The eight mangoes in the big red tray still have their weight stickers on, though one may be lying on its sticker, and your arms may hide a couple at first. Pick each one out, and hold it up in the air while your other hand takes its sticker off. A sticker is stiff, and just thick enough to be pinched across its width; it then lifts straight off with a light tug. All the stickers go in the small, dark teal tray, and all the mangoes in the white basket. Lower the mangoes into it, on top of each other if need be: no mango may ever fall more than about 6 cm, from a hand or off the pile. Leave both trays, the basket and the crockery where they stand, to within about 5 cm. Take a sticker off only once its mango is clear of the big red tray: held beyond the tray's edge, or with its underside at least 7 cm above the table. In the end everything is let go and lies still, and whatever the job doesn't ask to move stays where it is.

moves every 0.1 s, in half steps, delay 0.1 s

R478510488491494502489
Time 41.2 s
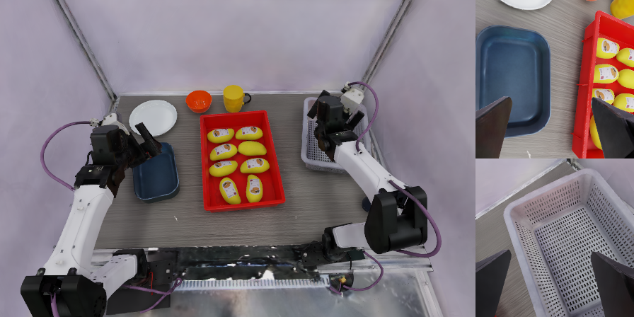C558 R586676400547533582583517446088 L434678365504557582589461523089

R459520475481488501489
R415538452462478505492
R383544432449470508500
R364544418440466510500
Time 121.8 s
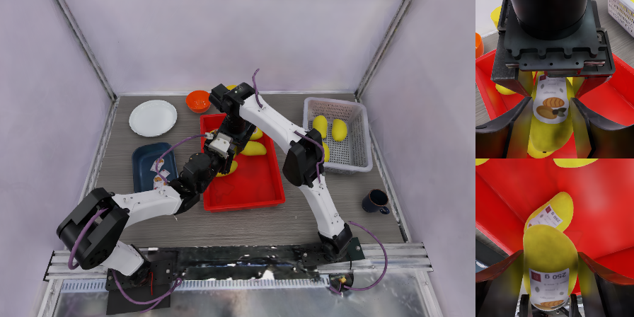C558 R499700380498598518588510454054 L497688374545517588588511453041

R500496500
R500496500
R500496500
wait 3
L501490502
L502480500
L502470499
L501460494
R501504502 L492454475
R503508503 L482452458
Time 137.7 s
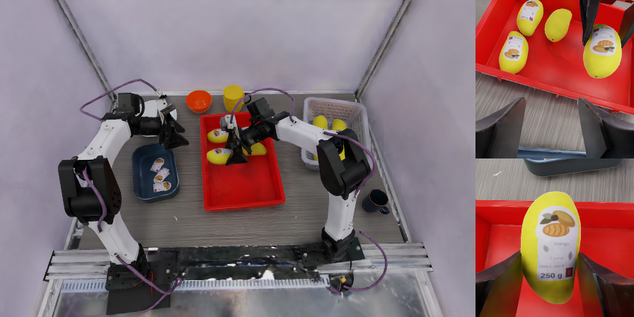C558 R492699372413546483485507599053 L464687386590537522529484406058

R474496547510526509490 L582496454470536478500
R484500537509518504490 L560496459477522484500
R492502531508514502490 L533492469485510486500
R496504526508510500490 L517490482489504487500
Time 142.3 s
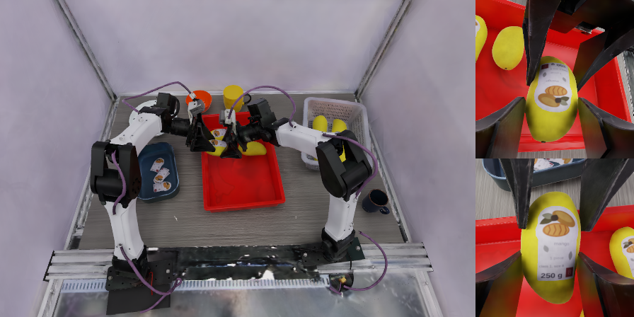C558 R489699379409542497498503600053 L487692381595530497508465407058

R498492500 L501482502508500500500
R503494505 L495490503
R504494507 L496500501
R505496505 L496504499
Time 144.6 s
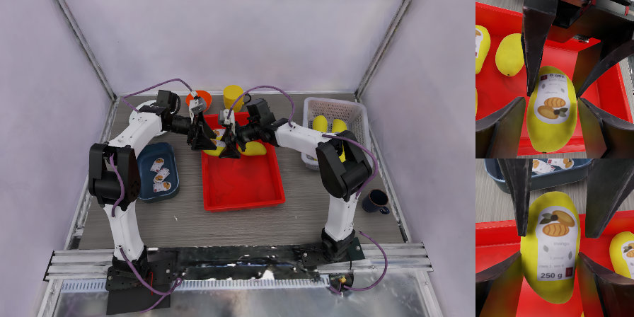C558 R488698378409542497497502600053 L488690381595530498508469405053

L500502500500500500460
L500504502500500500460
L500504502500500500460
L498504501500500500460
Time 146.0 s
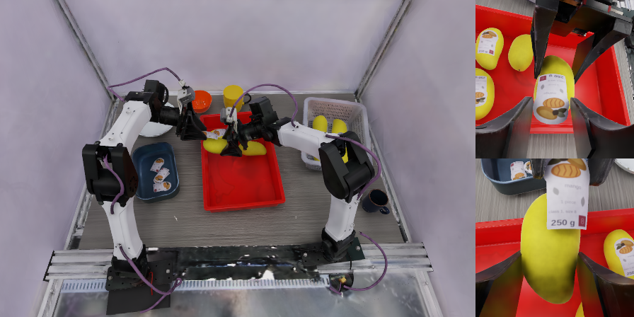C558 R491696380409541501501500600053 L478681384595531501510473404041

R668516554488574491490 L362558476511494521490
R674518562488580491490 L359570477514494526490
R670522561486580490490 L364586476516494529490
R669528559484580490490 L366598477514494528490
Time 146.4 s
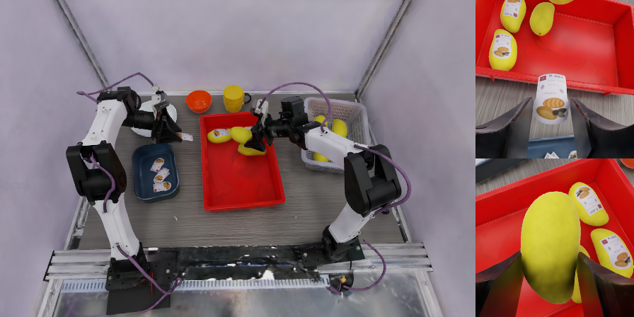C558 R515693388414542529533502595053 L456687384591539511519482403041

R671530557484580490490 L386600478512494526490
R676532556482580489490 L403594484513496524490
R678534553482582491490 L426596490514498520490
R679536549480582491490 L439596497514500518490
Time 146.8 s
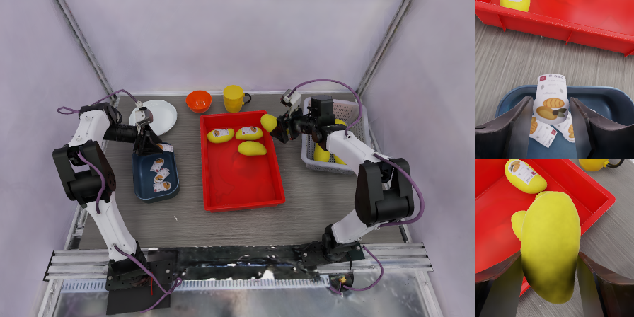C558 R544690400434545560568502573053 L437702382585549518526490404041

R681540543477582492490 L451600498513500516490
R679538541477582494490 L457604499511498513490
R680534545479582495490 L465584499508498510490
R682528554481584493490 L473564501508498510490
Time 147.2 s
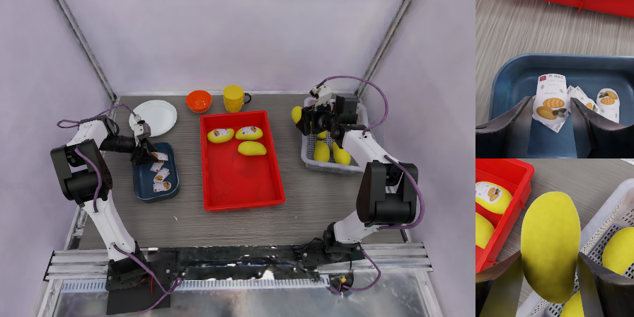C558 R567691406458549576588504547053 L431715381583552521527495404041

R678542561481586493490 L483536504506500508490
R675562560479588495490 L490520498503500505490
R633602554478580497490 L493512494
R595628550482572498490 L496510491
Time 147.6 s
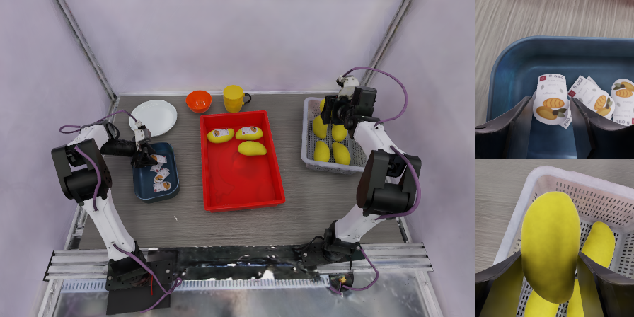C558 R592692416489553584599502512053 L429720383581554523527500404041

R555628534488552497490 L497510489
R535614523495536497490 L497508489
R522588512499522496490 L497508489
R516574504501516496490 L496506491
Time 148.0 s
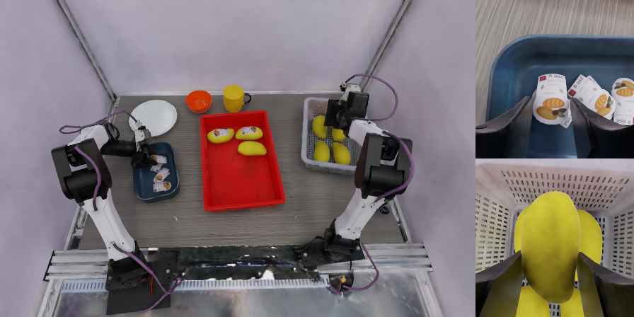C558 R600708421507558581600502490053 L429721382581555523527499404041

R512560501499512496490 L499502496
R509552496497512497490
R508546494494510499490
R506546491494510499490
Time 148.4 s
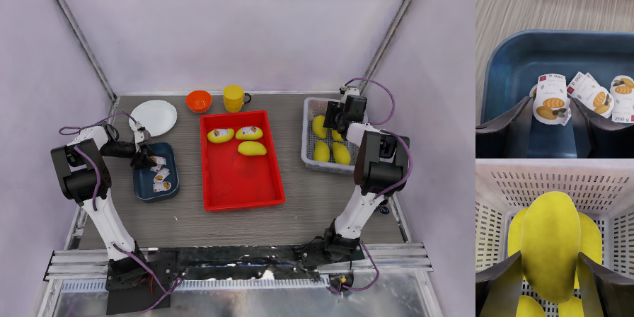C558 R601709422508556583599502489053 L428721382581555522528499404041

R507548489492510498490
R505550489492510498490
R505548489490508500490
R502534490492506500490
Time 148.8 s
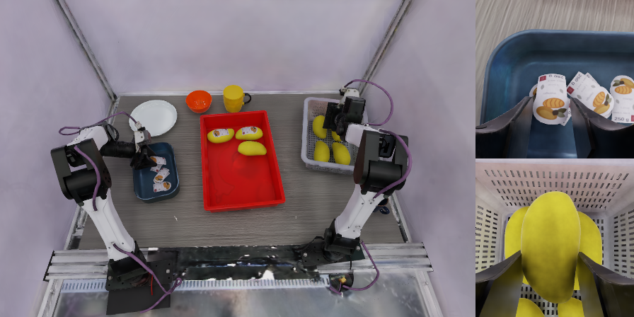C558 R601714421510558581599501486053 L428721382581555522528499404041

R503510497
R502496499
R500494500
R500494500
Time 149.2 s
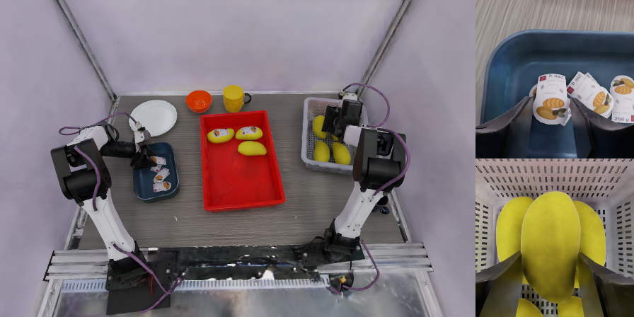C558 R602716421512559580599501484053 L428721382581555522528499404041

R498494500
R498494500
R498494500
R498494500
R498496500
R498494500
R498496500
R498496500
R498496500
R498496500
R500496500
R500496500
R500496500
R500496500502500499514 L500500498500500500518
R500496500500500498512 L500500498500500500518
R500498500500500498512 L500500498500500500517
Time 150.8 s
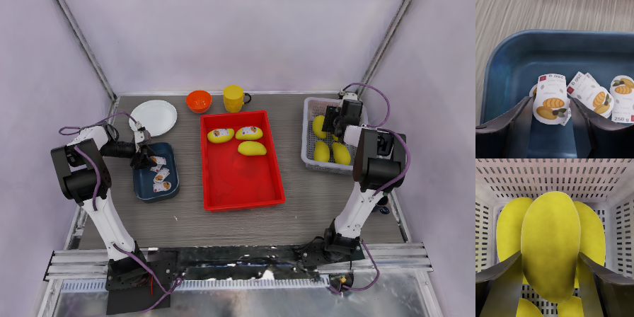C558 R602716421512559580599501484058 L428721382581555522528499404048

hold
hold
hold
hold
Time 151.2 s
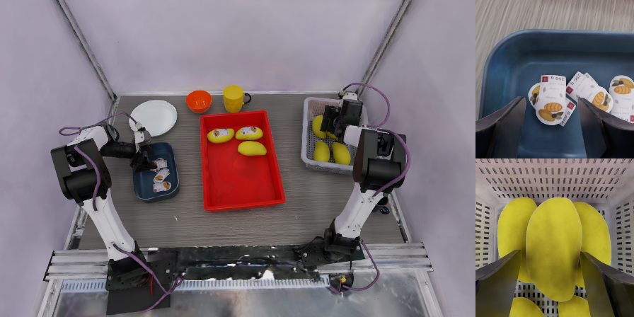C558 R602715421512559580599501484064 L428721381581555522528498404058

R502476500 L500474502
R502452500 L500448502
R487406501500492500500 L509416498503492497500
R472362503502486500500 L516384500509484496500
R420374505502462500500 L540372487516462492500
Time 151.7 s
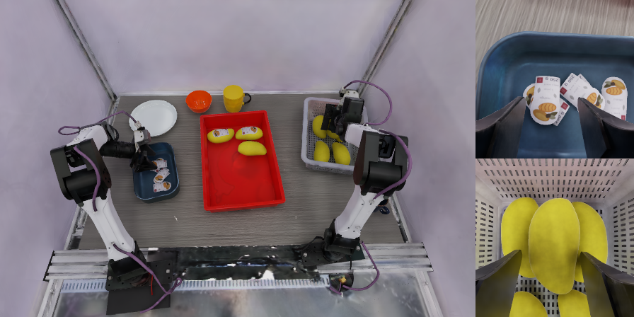C558 R601707421512558580599500485064 L429716380581555523530496405058

R371412495498440500500 L564382477518444484500
R331472482492424500511 L580406477520432476500
R316512477486416499511 L578414503527428474500
R318518479488414499508 L550426531529438476500
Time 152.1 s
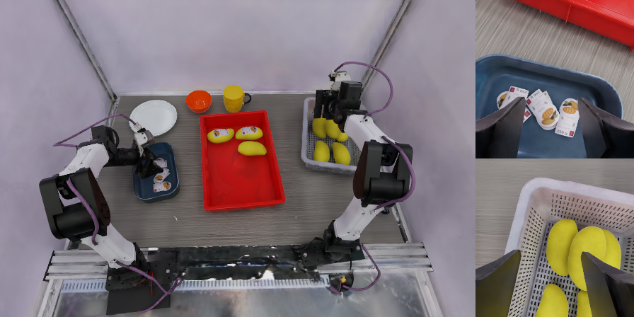C558 R583693421491555583599500511070 L439705368576552540549495413058

R323508482492414498500 L532438539525444482500
R323502489496414499500 L509442546524460487500
R323508491496414499500 L493448554522472493500
R322522486492414498500 L484460548519482499500
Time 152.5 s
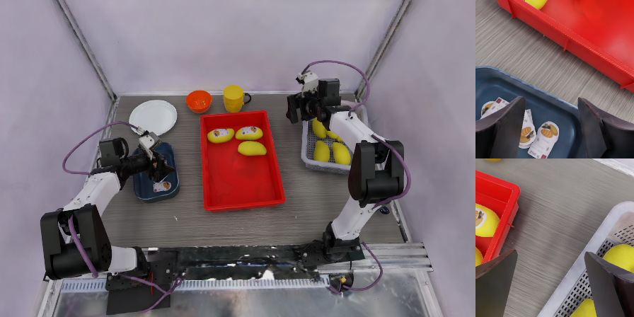C558 R552691419456555571584498554074 L447700368569542559567494426058

R323530481490414498500 L487472536514488501500
R324534479490412498500 L489478528514492501500
R326534477490412498500 L490480524514494503500
R334540473490412498500 L492482523514496503500
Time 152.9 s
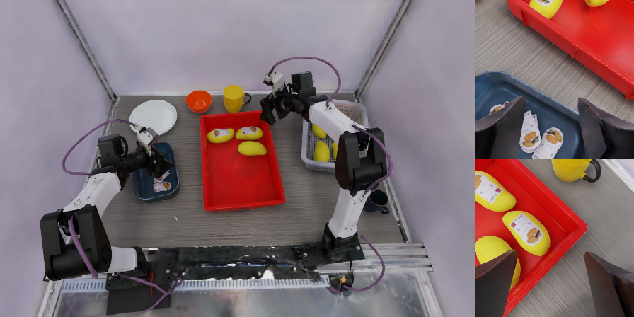C558 R528692418434556551559496580074 L446698370567541562569494428058

R343548469488414497500 L494486517510498502500
R354566464486414497500 L497490512508498502500
R362578459484414496500 L499494506
R389594458483424496500 L500498502
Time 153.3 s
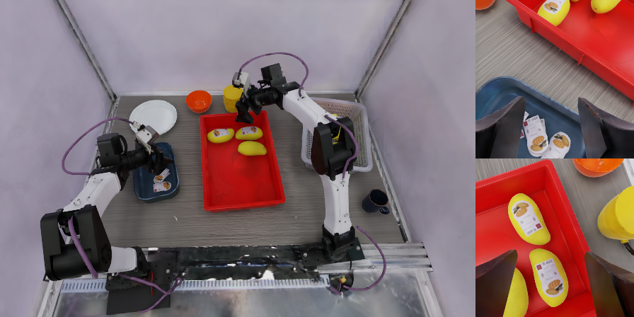C558 R502695419420556523523493597074 L445696373566539565571499429058

R415602452481436495500
R459596449479456495500
R491580454478474497500 L501502496
R508552461482486498500 L501502496
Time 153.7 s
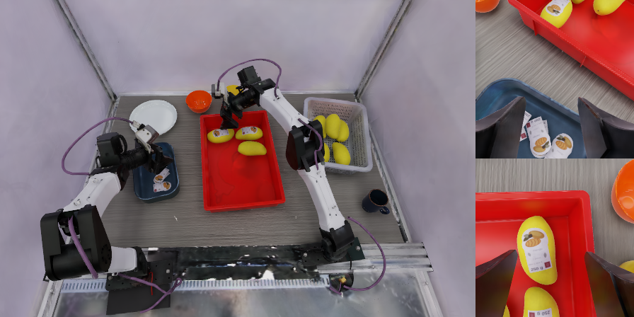C558 R487706416419558499494493600074 L445696373565538565571500429058

R509530473485492500500
R508522477485494500500
R504508484489494503500
R504508484489496503500
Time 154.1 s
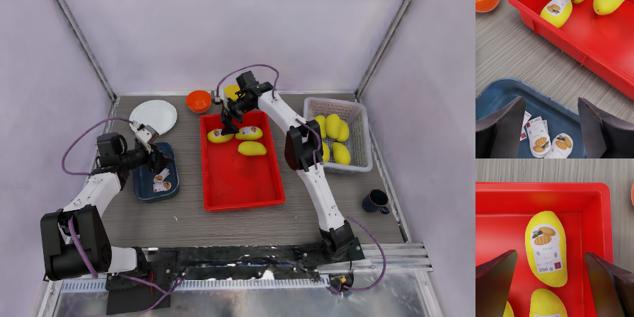C558 R487710414420560495491496600074 L445696373565538565571500429058

R504508484489496503500
R505508487489496503500
R507510489491498502500
R505510495494500500500
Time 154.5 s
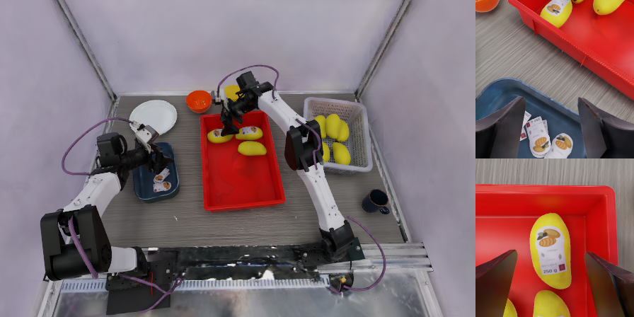C558 R487710412419558492489498599074 L445696373565538565571500429058

R504510501
R502510500
R500510498
R500510498
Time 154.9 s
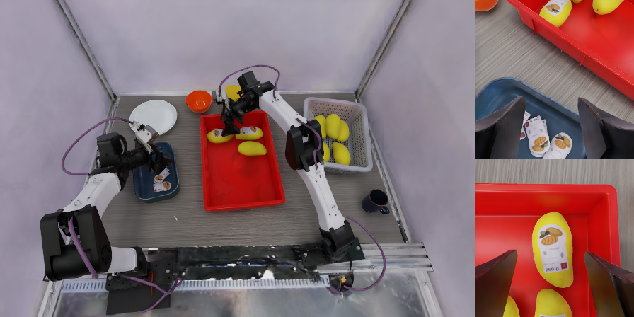C558 R488710412419557491489499599074 L445696373565538565571499429058

R500510498
R500510498
R500510500
R500506500
R500504502
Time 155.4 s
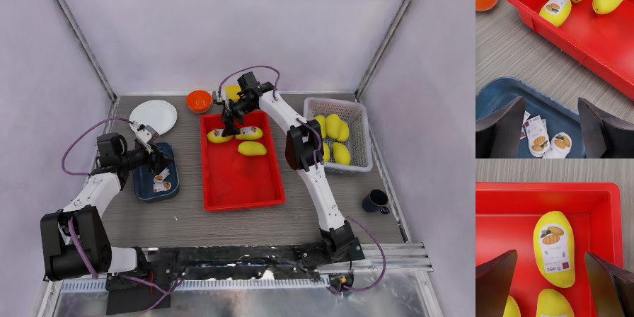C558 R488710412419558491489500599074 L445696373565538565571499429058

R500504502
hold
hold
hold
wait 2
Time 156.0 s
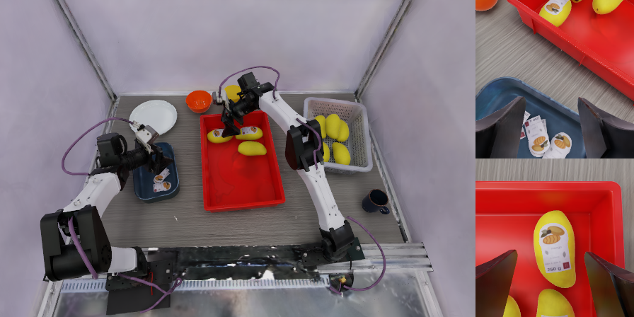C558 R488711412419558491489501599074 L445696373565538565571499429058

hold
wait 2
R503502495512488501500
R507504489524476502500
R509504488528470503500
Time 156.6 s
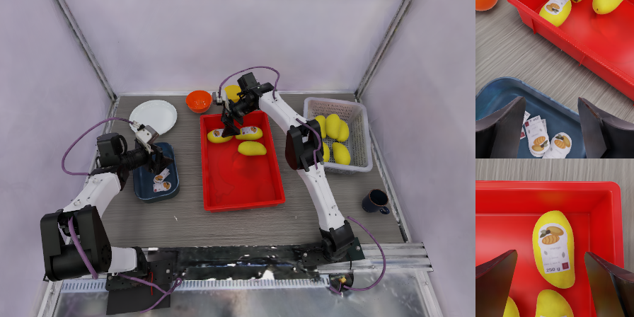C558 R488712412419558490488500599074 L445696373565538565571499429058

R507490489530470505500
R500486498525478508500
R500502498517484506500
R500516500509490506500
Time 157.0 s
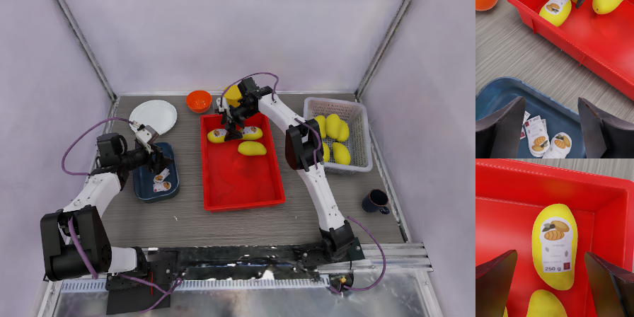C558 R489717411421560487477490597074 L445696373565538565571499429058

R496518507509492506500
R495522511508494508500
R495536511506496508500
R498542508503496505500
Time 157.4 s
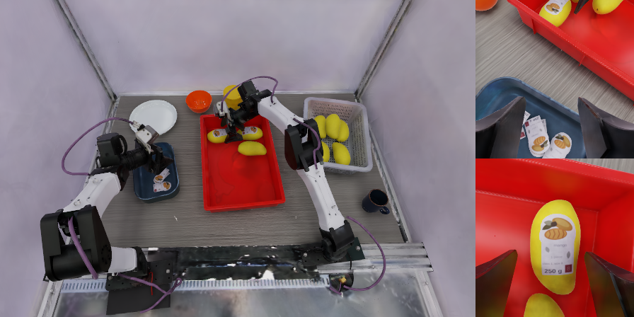C558 R489721411421560487475488596074 L445696373565538565571499429058

R498536510503496505500
R498516510505496505500
R498500508504496507500
R499486506506496508500
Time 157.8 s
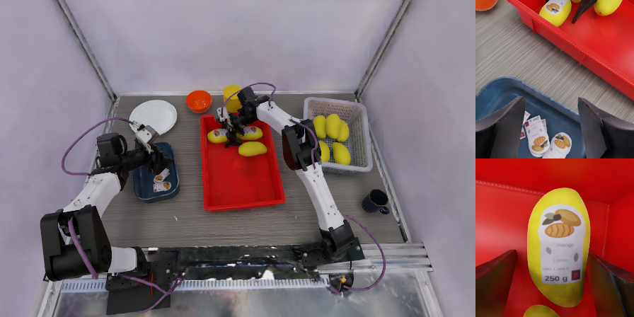C558 R489728412421560487475488596074 L445696373565538565571499429058

R499486504505496505500
R500488502503496505500
R500488500503496505500
R500488500
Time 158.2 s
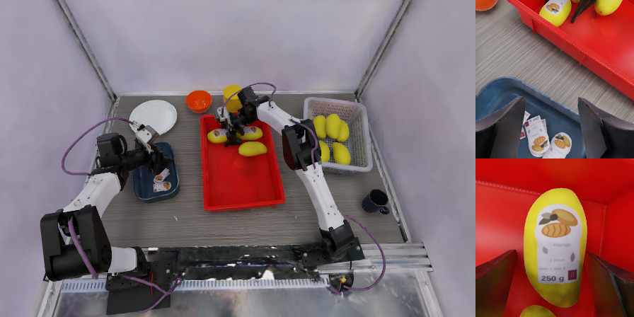C558 R489728412420559487475487596074 L445696373565538565571499429058

R500488500
R500490500
R499490498
R499492498
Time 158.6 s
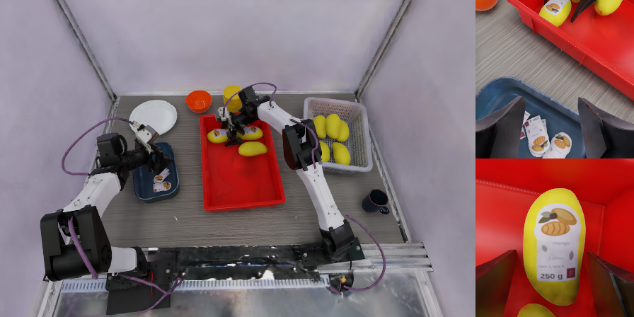C558 R489728412420558487474486595074 L445696373565538565571499429058

R499492498
R500494498
R500494498
R500494498
R500494500
R500494500
R500494498
R500494500
R500494500
R500494500
R500494500
R500494500
R500494500
R500494502
R498494501500500500460
R500494502500500500460
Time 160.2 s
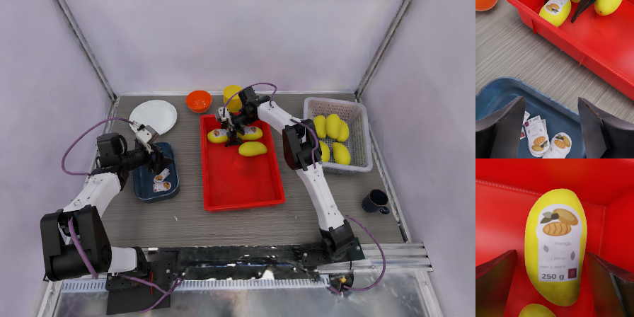C558 R489728412420558486474486596069 L445696373566538565571499429058

R500494502502500500460
R497494503502500500460
R497494503502500500460
R497494503502500500460
